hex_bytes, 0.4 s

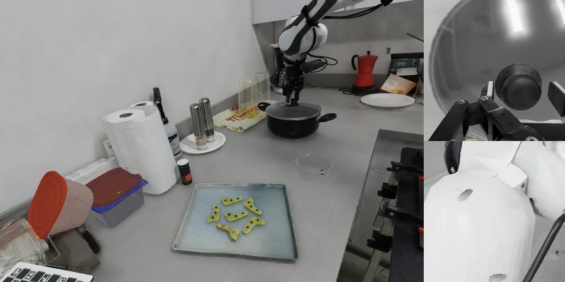R 334 336 974, 0 100 -1, -77 -1 -64, 66. Camera 488, -6 45 89, 99 13 0

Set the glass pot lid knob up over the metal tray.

7FB8018038007FF80141D
